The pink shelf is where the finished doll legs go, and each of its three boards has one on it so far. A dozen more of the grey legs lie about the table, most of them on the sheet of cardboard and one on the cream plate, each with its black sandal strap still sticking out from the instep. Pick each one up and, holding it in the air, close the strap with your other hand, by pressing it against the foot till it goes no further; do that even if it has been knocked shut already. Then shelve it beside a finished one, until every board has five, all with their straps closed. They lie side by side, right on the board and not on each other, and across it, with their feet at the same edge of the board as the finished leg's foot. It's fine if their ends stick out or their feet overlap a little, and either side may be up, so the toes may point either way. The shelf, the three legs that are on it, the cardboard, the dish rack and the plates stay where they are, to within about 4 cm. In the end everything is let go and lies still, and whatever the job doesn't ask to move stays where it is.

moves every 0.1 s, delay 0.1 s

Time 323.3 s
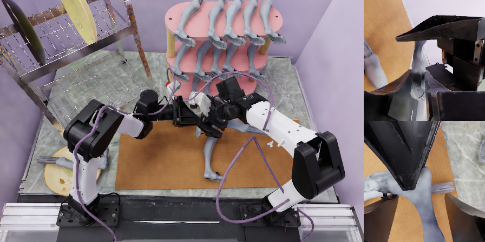C559 R532707376447581524527489596071 L526699376599506512509404473020

R493495505502499503500 L502498498
R494495505502499503500 L502498498
R494495504502500503500 L502498498
R494495504502500503500 L502498498
R494495504502499503500 L502498498
R491495506502499503500 L502498498
R489495507502499503500 L502498498
R486495508502499503500 L502497498
R484495509503499503500 L503497498
R483495509503499504500 L503497497
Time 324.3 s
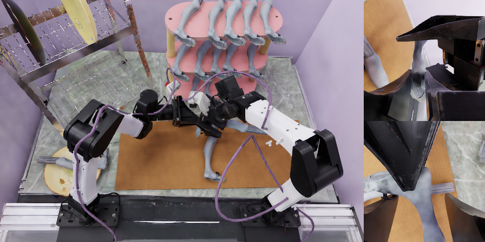C559 R532708376448582523527490596071 L526699377599506513510404473020

R484494508503499504500 L504496496
R485493508504499505500 L505495495
R486493507504499505500 L505494495
R486493507504499505500 L505494495
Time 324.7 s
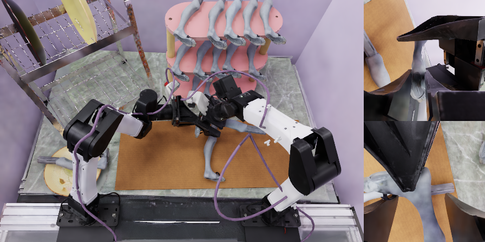C559 R531708377449583523528490596071 L525700377599507513510404473020

R486493507504499506500 L505494495
R486493507504498506500 L505494495
R486493507504498506500 L505494495
R486493507504498506500 L506494495
R483493508504498506500 L506494495
R480493510504498506500 L505494495
R478493511504498506500 L505494495
R476492512504498506500 L506494494
R476492511504498506500 L507493493501502498490
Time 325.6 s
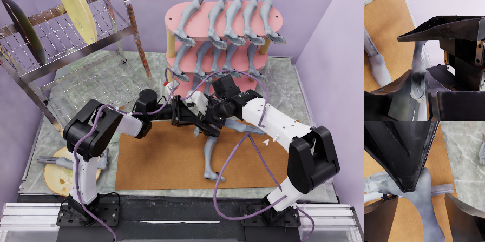C559 R531708377450584523528491596071 L525700378599508514511404473020

R477492510505498507500 L508492492501503498490
R478491509505498507500 L508492491501503497490
R478491509505498508500 L508491490501504497490
R478491509505498508500 L508491491502503497490
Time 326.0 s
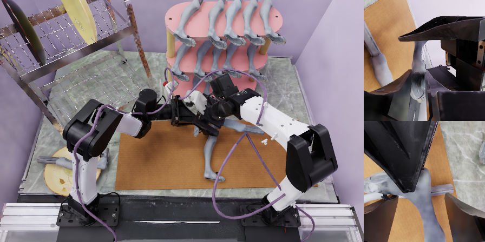C559 R531709378451584522528491595071 L524701379599508515512404474020

R478491509505497508500 L508490490502504497490
R478491509505497508500 L508490490502504497490
R478491509505497508500 L508491490502504497490
R478491509505497508500 L508490490501504497490
R479491509505497508500 L508490490501504497490
R479492508505497508500 L508490490501504497490
R480492508505498508500 L508489490502504496490
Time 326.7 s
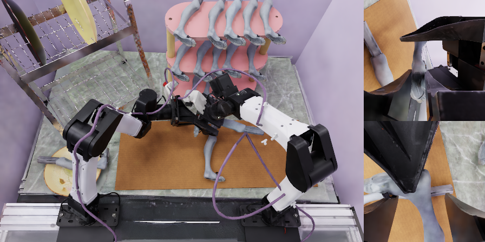C559 R530708378451584523528490595071 L524701379599509515512404474020

R484493507504498507500 L508489491502504497490
R484493508504498507500 L508490491502504497490
R497494501504498507500 L508490491502504497490
R510495494504498507500 L508489491502504497490
R515496491504498507500 L508490491502504497490
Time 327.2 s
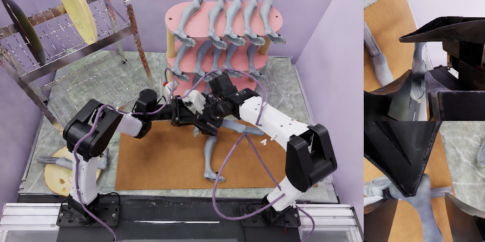C559 R529708378450584523528490595071 L525701378599509515512404474020

R518487489503497506500 L507493492502503497490
R520478492503498504500 L503497496503501497490
R522472493502498502500 L497515501504498500490
R524469489 L494533504505496502490
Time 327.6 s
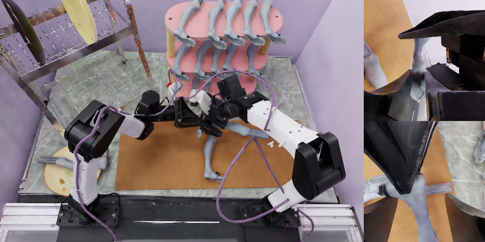C559 R532705377446580526528488595071 L528699375599506511509405471020

R520475488 L491537506503495503490
R516476481503496499500 L486545514506489505490
R512479474505495497500 L482542522510483504490
R505484468510495497500 L481519535514477502490
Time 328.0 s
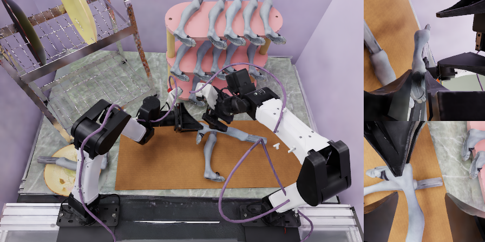C559 R535695378443577530528484595071 L527707374599507512510406469020

R498492467514495496500 L481499544514473499490
R499505471511496495500 L483489542512476499490
R497513478512499495495 L481478545511475497490
R495514484515501496495 L478472547511473496490
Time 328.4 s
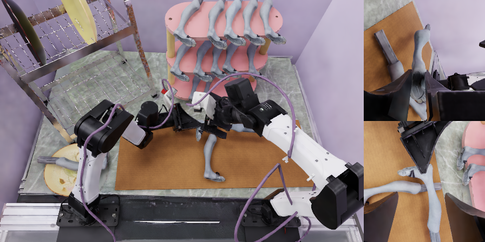C559 R530688369439571536520470593071 L526709380596505528516408463020

R499514487513502497500 L479473541509476496490
R496510486516502498500 L475475542510474495490
R496507489519503500500 L472482543509471496490
R493511486521503499500 L468492544508468496490
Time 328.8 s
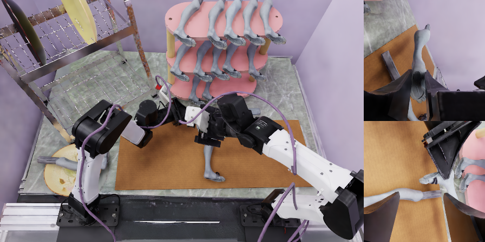C559 R525690363438565543516457589067 L524704388590500543519410460020

R491512482522502499500 L465500544507465497490
R492509486524503501500 L464505543506464498490
R495508488525505501500 L463512543504463500490
R497506488525505502500 L463515542502463501490
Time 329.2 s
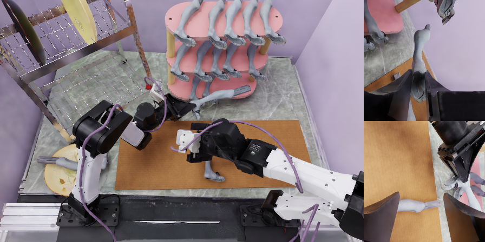C559 R517693354433555551512440579067 L519702397576494565526412461020

R497504487526505503500 L463514540501464502490
R500502486527505503500 L462511541499464502490
R502500484528505503500 L460508542498464502490
R506497484527506503500 L461509541497465503490
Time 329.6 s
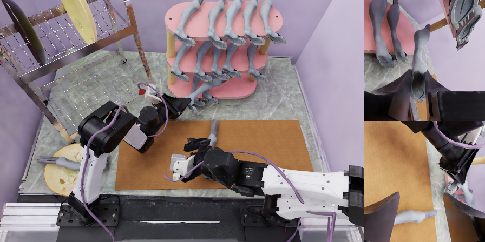C559 R511695345428540557510425565067 L514705405556494583536411470020

R509496487525507503500 L464511539496468503490
R512499492521508502500 L468515534495472504490
R515500496518508501500 L471520528494476505490
R516501499515508500500 L473522523493479505490
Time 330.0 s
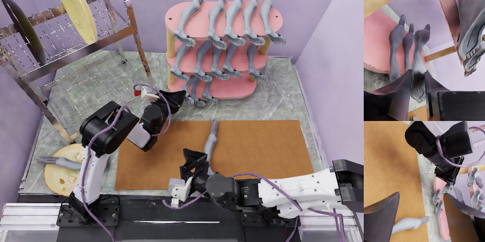C559 R507694336425524561513414549067 L509704413535495594541411480020

R517501500512508499500 L476521520494482505490
R517504501510507498500 L478519518495485505490
R517507502509507496500 L480517516495486504490
R517510502509506495500 L480516515495487504490
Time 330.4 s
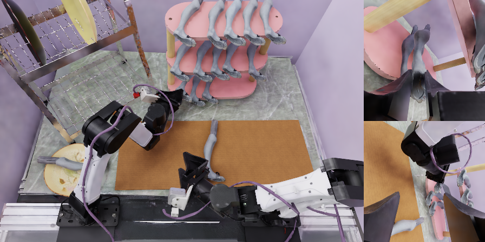C559 R507691333424514564518410541067 L506707417524499597544411488020

R516511501509506494500 L481516515495487504490
R517511501508505494500 L482515514496488503490
R517511504506506494500 L483514512496490503490
R517511507505506494500 L484513510496492503490
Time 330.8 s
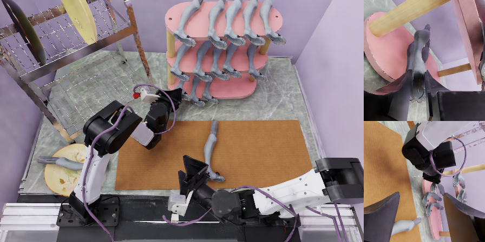C559 R507691330424510564518409536067 L505708418518501598546412493020

R517513509504506494500 L485512509497493503490
R516514509504505493500 L486510509498494502490
R516515508503505493500 L486509509498494502490
R515516508503505493500 L487508508498494502490
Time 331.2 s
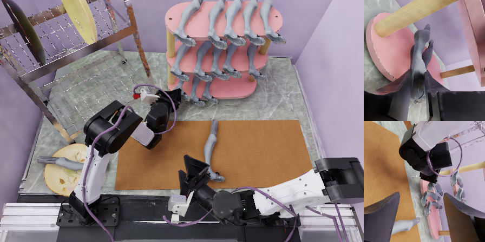C559 R508690330425509565520408535067 L504710419516503599547412495020

R513514507503504493500 L490506506498496502490
R509508505502503495500 L492503505499497501490
R504503503501502498500 L494501504
R502502501 L497501502
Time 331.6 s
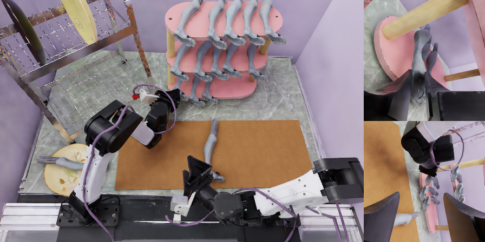C559 R511693332427511568516407532067 L502711420512505599549413498020

R501502501
L502500499
L502499499
L502499499
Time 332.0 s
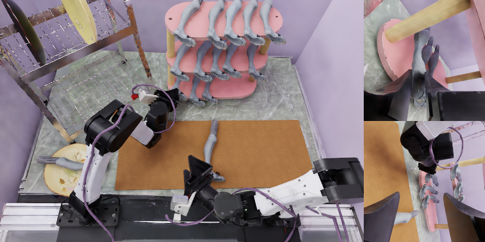C559 R511693332428511568516407532067 L501712421511505599549413499020

L502499499
L502499499
L502499499
hold
L498504503501497497490
L495508507502494494490
L496513508502495495490
L497512507502496496490
L499506505502498497490
L500498504503499497490
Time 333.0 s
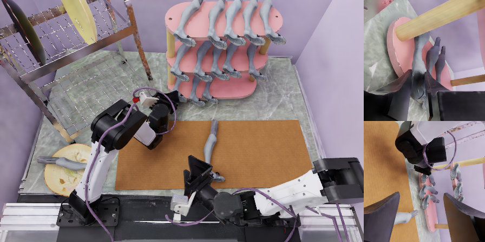C559 R511693332428511568516406532067 L501718422508506599548412501020

L499500503502499498490
L499502502
L499505503
L498506503
